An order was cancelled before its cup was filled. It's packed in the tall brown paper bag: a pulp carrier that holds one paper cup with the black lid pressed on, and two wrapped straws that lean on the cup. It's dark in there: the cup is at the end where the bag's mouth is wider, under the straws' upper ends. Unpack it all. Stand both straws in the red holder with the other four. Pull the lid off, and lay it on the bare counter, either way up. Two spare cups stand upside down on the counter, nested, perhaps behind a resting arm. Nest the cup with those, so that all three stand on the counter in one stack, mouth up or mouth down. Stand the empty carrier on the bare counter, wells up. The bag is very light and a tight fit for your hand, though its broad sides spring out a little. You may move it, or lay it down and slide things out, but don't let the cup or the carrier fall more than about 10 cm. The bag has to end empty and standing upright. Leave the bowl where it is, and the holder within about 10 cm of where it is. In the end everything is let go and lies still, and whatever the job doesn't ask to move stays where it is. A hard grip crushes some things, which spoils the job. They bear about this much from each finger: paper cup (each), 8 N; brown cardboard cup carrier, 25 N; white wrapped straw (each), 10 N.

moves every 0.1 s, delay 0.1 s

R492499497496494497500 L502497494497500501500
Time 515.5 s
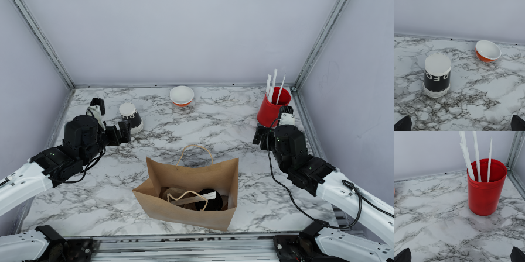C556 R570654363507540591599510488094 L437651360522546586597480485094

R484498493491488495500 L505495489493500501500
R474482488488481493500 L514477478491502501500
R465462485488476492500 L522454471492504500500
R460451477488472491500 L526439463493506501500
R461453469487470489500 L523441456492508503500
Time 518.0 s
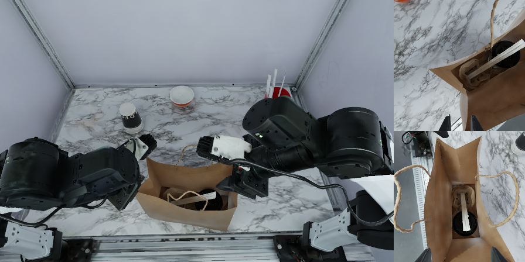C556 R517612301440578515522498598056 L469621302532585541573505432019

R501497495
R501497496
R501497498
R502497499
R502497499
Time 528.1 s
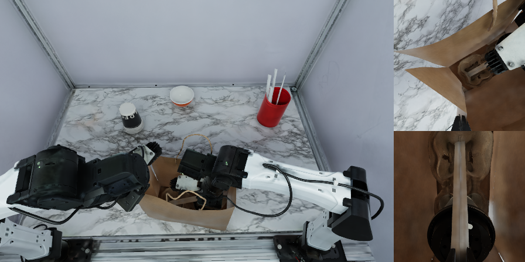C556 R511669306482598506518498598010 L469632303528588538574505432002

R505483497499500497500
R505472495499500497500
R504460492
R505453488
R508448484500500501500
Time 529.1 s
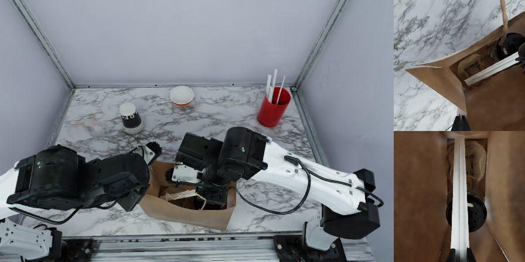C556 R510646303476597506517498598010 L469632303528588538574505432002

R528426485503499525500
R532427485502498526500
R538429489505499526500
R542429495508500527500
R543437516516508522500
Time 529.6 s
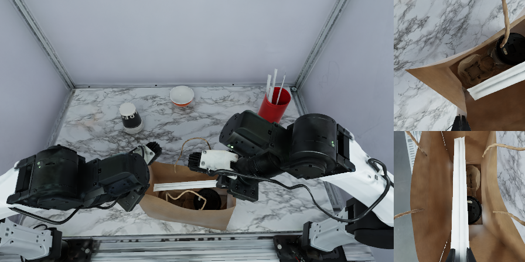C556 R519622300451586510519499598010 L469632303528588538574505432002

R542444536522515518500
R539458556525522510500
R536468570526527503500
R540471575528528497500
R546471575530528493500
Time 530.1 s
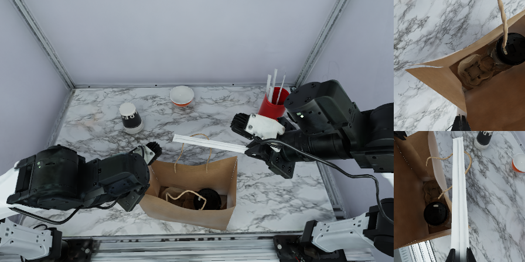C556 R534608317445574539542484589010 L469632303528588538574505432002

R554473570530526487500
R561474566530525481500
R562478557526519473500
R561481550523515467500
R553487541517508462500
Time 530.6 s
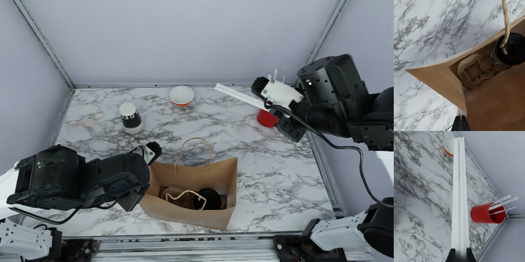C556 R553604342478567571558451565010 L469632303528588538574505432002

R548493534512504459500
R541497528506499457500
R537500525502497456500
R535503523498496455500
R535504522495496455500
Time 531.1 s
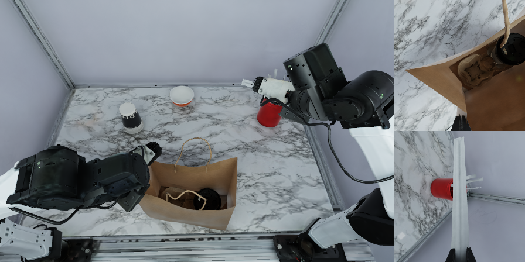C556 R566607356510564576528425560010 L469632303528588538574505432002

R538503524494498455500
R541503527493501456500
R542505527492504461500
R542507527492506466500
R534504519494506476500
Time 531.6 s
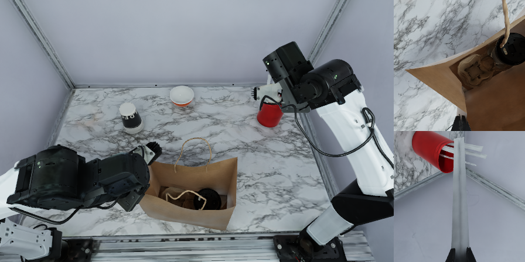C556 R577613368540561569491428569010 L469632303528588538574505432002

R526500512497505483500
R517494504500503490500
R511490500502502493500
R509489498503501495500
R508489498504501496500
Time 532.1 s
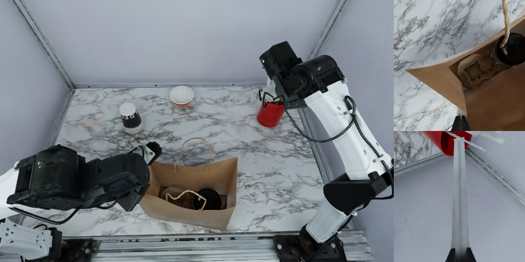C556 R583617373551559562483436575010 L469632303528588538574505432002

R507489498504501496500
R507489497504502496500
R507490496503502497500
R506492496503501498500
R505493496
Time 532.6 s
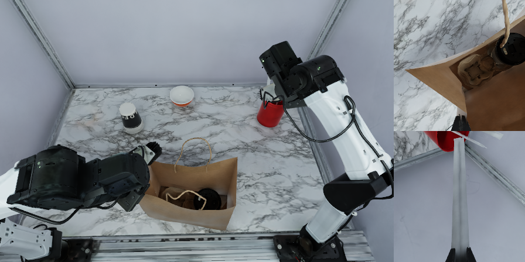C556 R584616374553557563482435574010 L469632303528588538574505432002

R502495496
R501495497
R500497499
hold
R499502501
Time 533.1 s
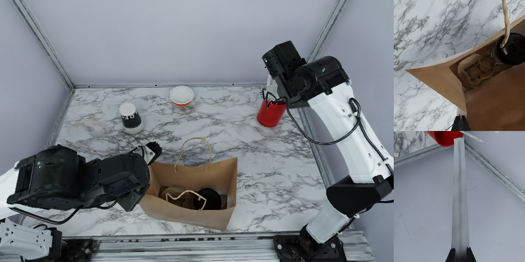C556 R585614372554555564482433572010 L469632303528588538574505432002

R499502501
R499502501
R499502501
R499502500
R499502500
R499502500
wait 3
R499507507497499500500
R498512513494497500500
R501522526491498501500
R503531537489499501500
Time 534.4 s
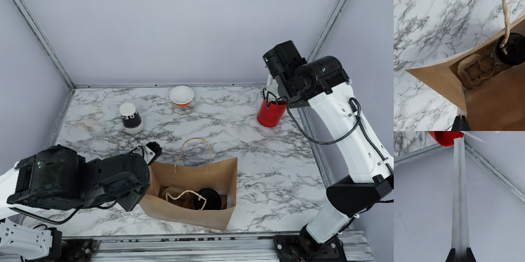C556 R586615373554555563481435573010 L469632303528588538574505432002

R502537542489500502500
R501539539490499503500
R498536533491498504500
R498533529492498505500
R497532528494498505500
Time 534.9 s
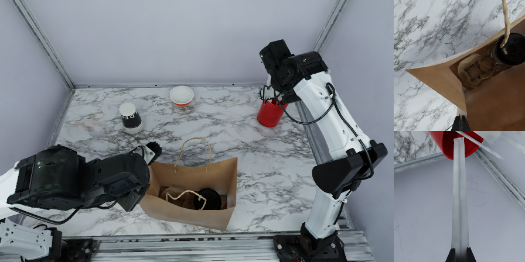C556 R589629386556564553482446583010 L469632303528588538574505432002

R497533528494499504500
R497533526495499504500
R496533524495499503500
R497532521496498503500
R497531518496498503500
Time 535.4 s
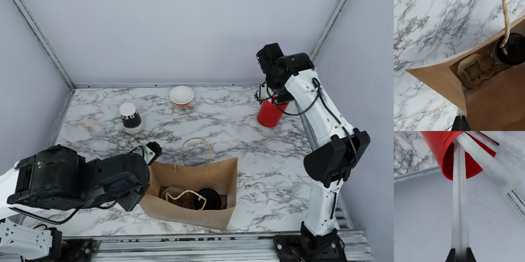C556 R589641394555568548483453586010 L469632303528588538574505432002

R498532514495499503500
R499534512494499502500
R499532509493499501500
R499527506494499501500
R497518505496499502511
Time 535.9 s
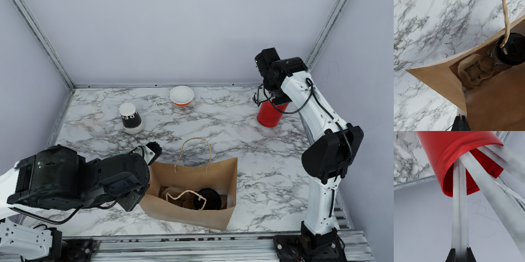C556 R590649398555570545484456588010 L469632303528588538574505432002

R497514503497499502511
R497512503497499502507
R497512502497499501500
R498511502496499501500
R498511502496499501500
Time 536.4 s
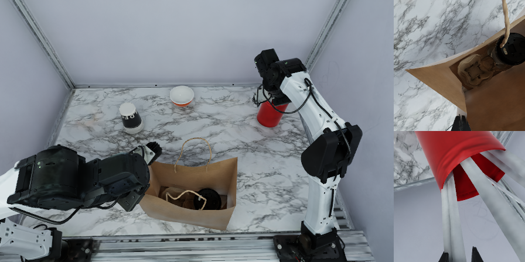C556 R590650398554571545484456588021 L469632303528588538574505432002

R498510502497500501500
R498506501
hold
R500496499
R500495499
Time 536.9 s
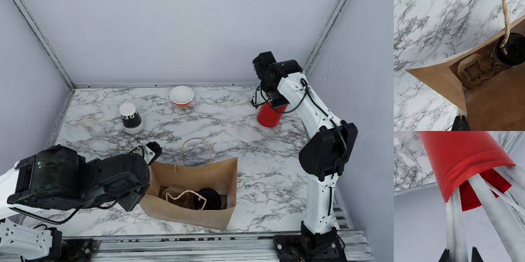C556 R589654399554573543483459590021 L469632303528588538574505432002

R500496499
R500496499
R500496500
R500497500
R500498500
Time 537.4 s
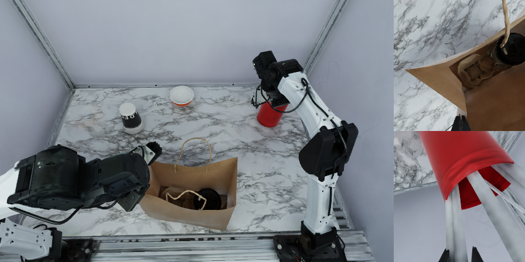C556 R589653399554573543483459590021 L469632303528588538574505432002

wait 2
R499492499502500501500
R498485499504499501500
R492472496509501506500
R487461493514502511500
R472453479517503520500
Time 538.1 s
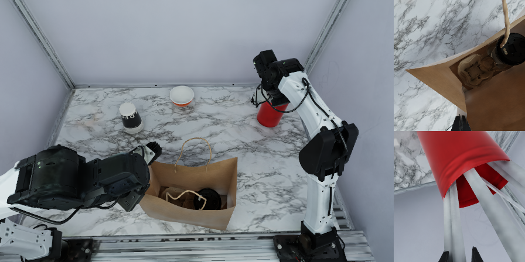C556 R589652399553573544485457589021 L469632303528588538574505432002

R457449465517503526500
R443450450515502531500
R438457442511502533500
R439467437506502534500
R442474435502502534500
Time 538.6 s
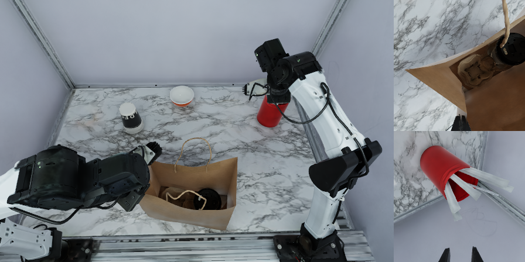C556 R573633386531576557502439579021 L469632303528588538574505432002

R444478434499501534500
R445479432497500534500
R447479430495499534534
R448480428493499534534
R449482427490497533522
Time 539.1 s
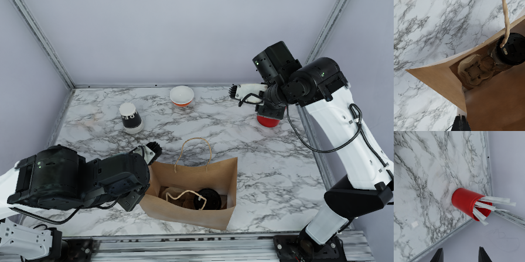C556 R553622361498581559524443579043 L469632303528588538574505432002

R450483426488496532500
R451486426485495531500
R451486426483494530500
R452488425480493527500
R452489425478491524500
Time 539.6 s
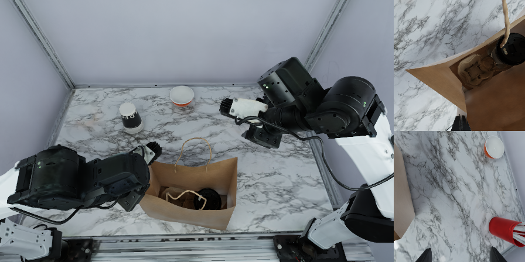C556 R535614333463580547533465587055 L469632303528588538574505432002

R453492428478490520500
R455491430479489518500
R461499442483490511500
R464506453487491505500
R467523473490495497500
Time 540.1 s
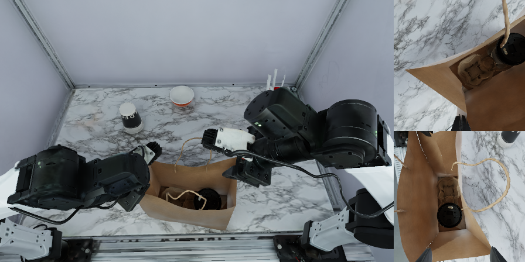C556 R520613306445581521524491597055 L469632303528588538574505432002

R467541487492497489500
R469556498494499483500
R473564503495500480500
R480563503498498480500
R485560504500497481500
